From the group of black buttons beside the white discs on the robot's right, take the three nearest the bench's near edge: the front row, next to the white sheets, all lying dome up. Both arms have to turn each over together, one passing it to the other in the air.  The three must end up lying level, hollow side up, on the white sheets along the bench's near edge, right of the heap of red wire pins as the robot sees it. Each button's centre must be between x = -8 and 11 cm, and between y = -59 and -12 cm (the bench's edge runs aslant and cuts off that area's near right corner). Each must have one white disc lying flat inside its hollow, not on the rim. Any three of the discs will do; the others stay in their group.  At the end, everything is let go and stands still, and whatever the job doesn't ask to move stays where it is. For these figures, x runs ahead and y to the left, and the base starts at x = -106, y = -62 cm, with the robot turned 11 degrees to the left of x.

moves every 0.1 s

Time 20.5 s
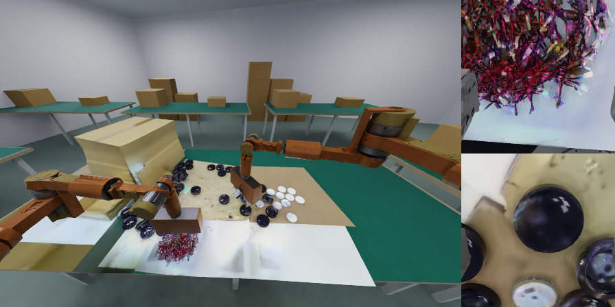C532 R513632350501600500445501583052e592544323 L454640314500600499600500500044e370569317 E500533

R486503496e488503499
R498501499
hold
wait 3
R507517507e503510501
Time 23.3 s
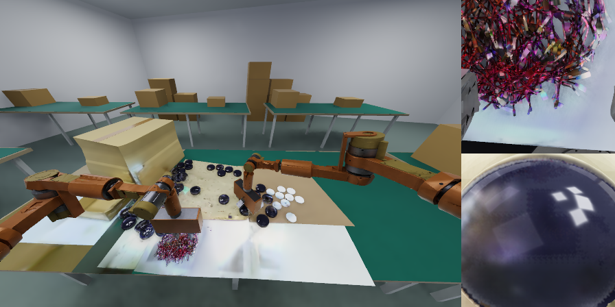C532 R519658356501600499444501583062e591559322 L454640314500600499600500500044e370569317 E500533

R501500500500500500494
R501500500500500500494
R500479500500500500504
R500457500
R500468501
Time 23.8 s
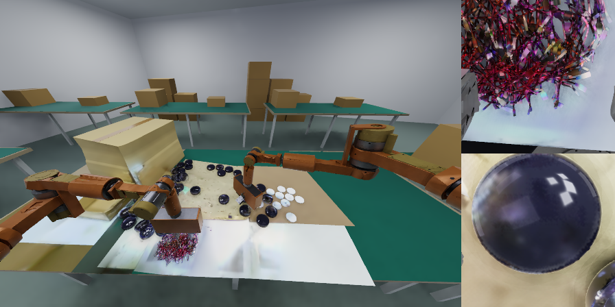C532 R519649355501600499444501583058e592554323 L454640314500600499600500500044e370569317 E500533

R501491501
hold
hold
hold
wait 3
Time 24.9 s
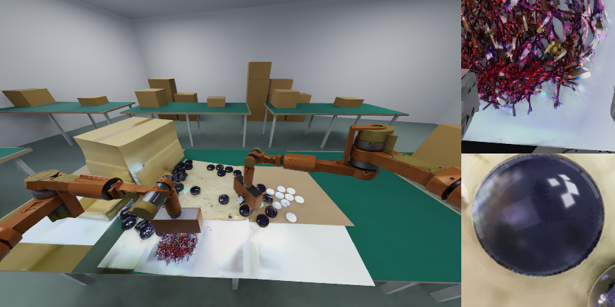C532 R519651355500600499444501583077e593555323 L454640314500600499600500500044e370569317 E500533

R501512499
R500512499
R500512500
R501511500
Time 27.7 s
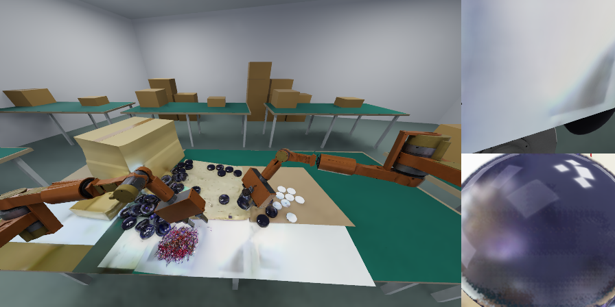C532 R514633349449586490463489592062e627560320 L470629323551586497586449499057e351579308 E500533

R497485494495506517500 L516488510499501483500
R497485494496506517500 L516488510499500483507
R497485493496507517500 L517488510499500483507
R497485493495507517500 L517488509499500483505
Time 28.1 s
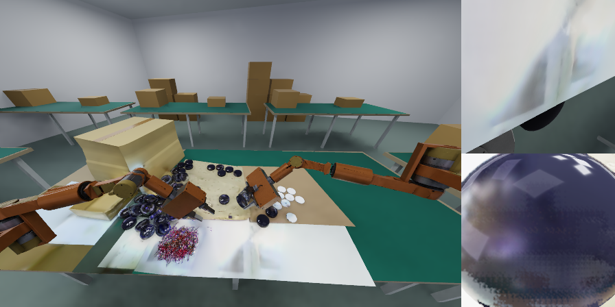C532 R512626346428569491475487596062e639568315 L477623327571570495570429498065e347585303 E500533

R498485494495506517500 L517488509498500483500
R498486494495506517500 L517488510498500483505
R497486493495506516500 L517488510499500483500
R497486493495506516500 L517488509499501483500
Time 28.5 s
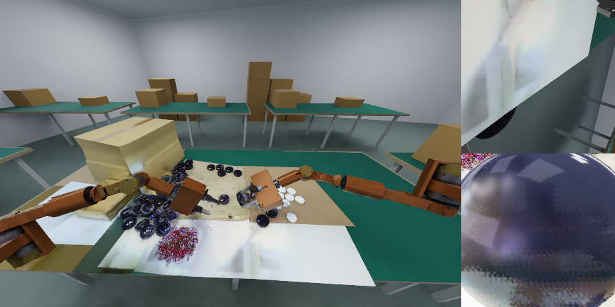C532 R511620344414551493486488598062e647576309 L483618331585552495552415499071e346592299 E500533

R497485494495506517500 L517487509499501482500
R497486493495506517500 L518487509498500482507
R497486493495506517500 L518488509498500483507
R497485493495506517500 L518487509498501483505
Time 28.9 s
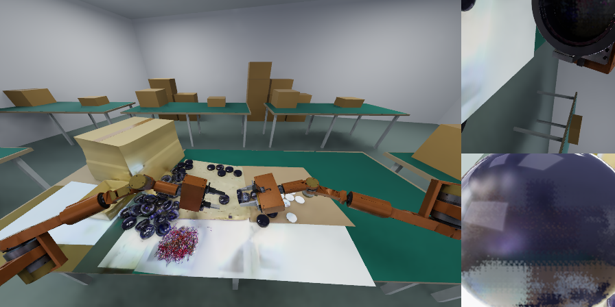C532 R509612341403524500498493600062e652591300 L491611336597525493525403499078e353606294 E500533

R497486493495506517500 L517487508498501483500
R497486492495506517500 L518488508498500482505
R497486492494506517500 L518488509499500482500
R498493495496503510500 L511493504499501490500
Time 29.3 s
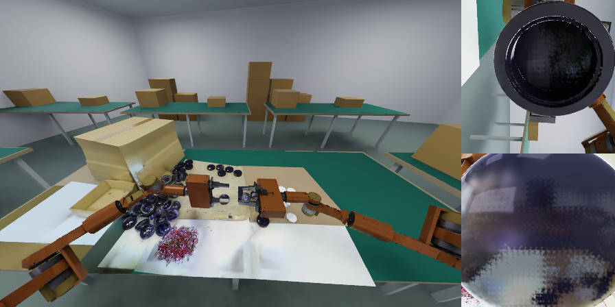C532 R508606338400501507507501600062e652607290 L498606340600501492501400500083e364618289 E500533

R500500498 L504498500
hold
hold
hold
L504498498
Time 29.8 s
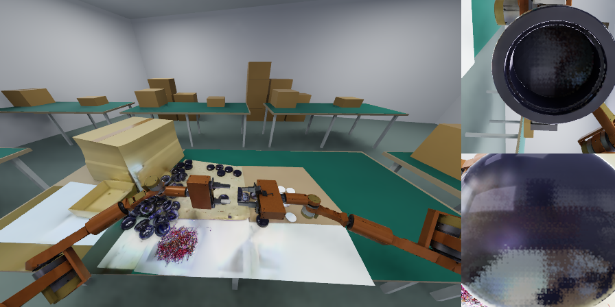C532 R507606338400500507507502600062e652609289 L499607340600500492500400501083e366620289 E500533

L509497497
L511497497
L511497496
L511498497
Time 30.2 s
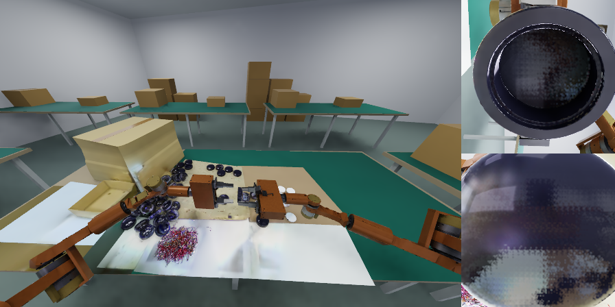C532 R507606338400500507507501600062e652609289 L503605339600500492500400501083e368619290 E500533

L511498498
L512499499500500500495
L512499499500500500495
L510499499
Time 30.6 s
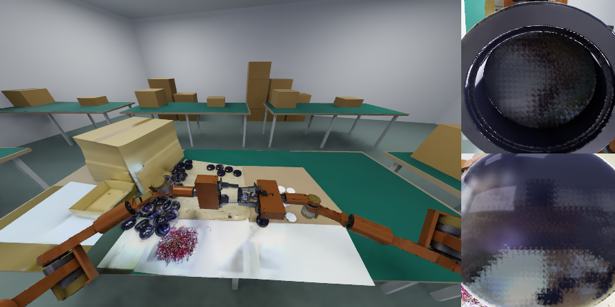C532 R507606338400500507507501600062e652609289 L507605338600500492500400501080e371619291 E500533

L508499499
L505500500500500500476
L502500500500500500476
L500500500500500500492
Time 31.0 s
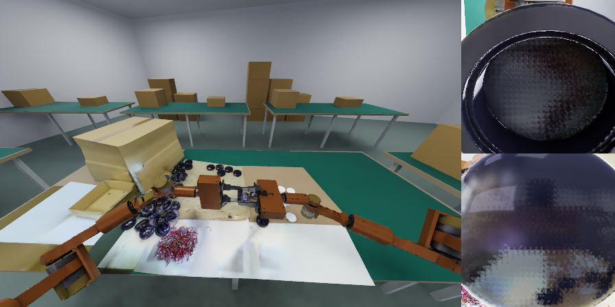C532 R507606338400500507507502600062e652609289 L509605338600500492500400501062e372619291 E500533

L500499500500500500494
L500499500500500500494
L500500500500500500494
R500499500500500500517 L500500500500500500504
R501499500500500499517 L499500500
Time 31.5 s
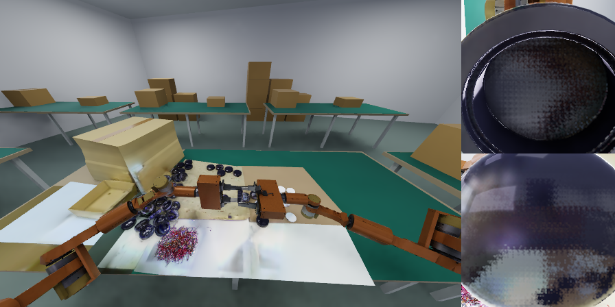C532 R508606338400500507507502600076e652608289 L509605338600500492500400501062e371619292 E500533

R507501499500500495506 L496502500500500504500
R512502499500500492500e515478506 L495505500500500508500
R513502500500500490500e516472508 L494505501501499510500
R513503500500500490500 L494505501501499510500
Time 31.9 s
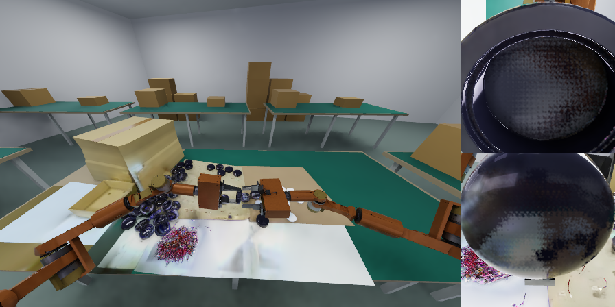C532 R512607338401512507507502600079e657599292 L508607338599511492511401502062e368613296 E500533

R513504501501499489500 L493508499502500510500
R513506501500499487500 L493510497502500511500
R511506502500500486500 L494510496501500511500
R509508503501500485500 L494510495501500511500
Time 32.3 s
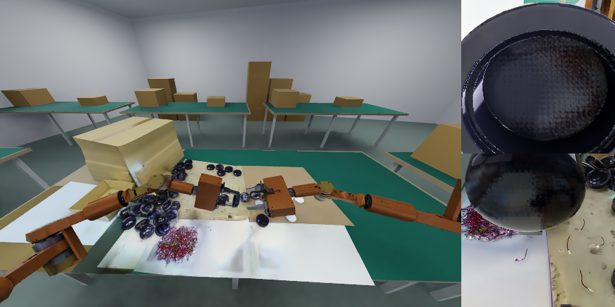C532 R516611337405531505506501600079e661583298 L505612336596527492527404501062e363604300 E500533

R508509503501499484500 L495511495501499511500
R508509503501499485500 L495510495501499511500
R507509503501499485500 L494510495501500511500
R507510502500499485500 L494510495502500511500
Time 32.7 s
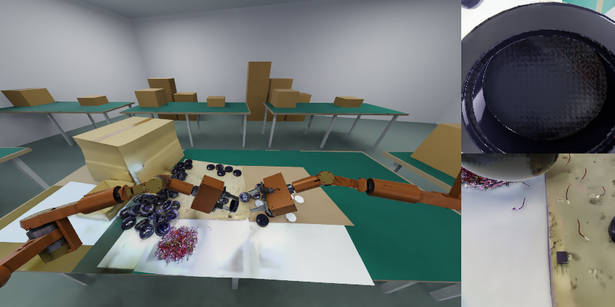C532 R520616338415552504505500600079e660568304 L503617334590542494543410501062e361595305 E500533

R507508503500500486500 L495511495502500512500
R507510503500500487500 L495511494501500512500
R507510503501499488500 L495510494501500511500
R507510502500499488500 L495510494501500511500
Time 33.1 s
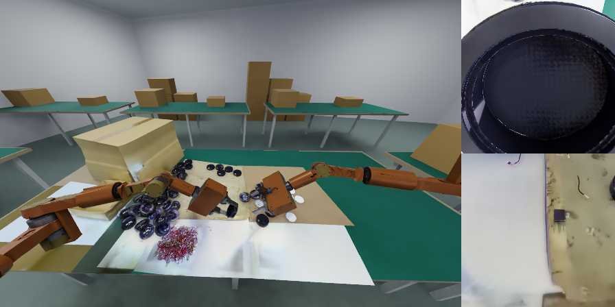C532 R523620339425566504505500600079e656559308 L501621331583556494556417501062e362589308 E500533

R507510502500499488500 L495510495501500511500
R507510502500499489500 L495510495501500511500
R507510502500500489500 L495511494501500511500
R507511502500500488500 L495511494501500511500
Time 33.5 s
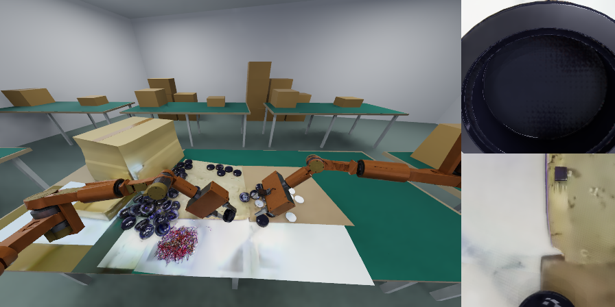C532 R526626340439579502504500600079e650553312 L498627329571571495571429500062e365583312 E500533

R507511503500499488500 L495510494501500511500
R507511502500499488500 L495510494501500511500
R507510502500500488500 L496511494501500511500
R507510502500500489500 L496511494500500511500
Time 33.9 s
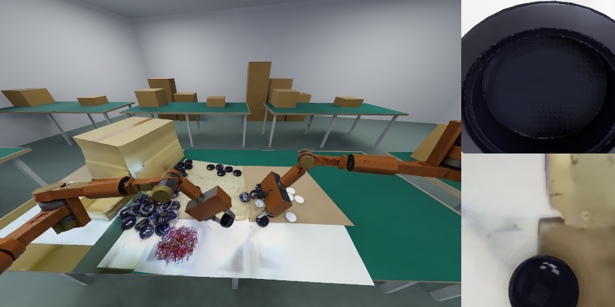C532 R529630340452588501503500600079e643549315 L496631327560580496580440500062e370579315 E500533

R506511502500500489500 L495510494500500511500
R507511502500500488500 L495510494501500511500
R507510502500499488500 L496510494501500511500
R507511502499499488500 L496511494501500511500
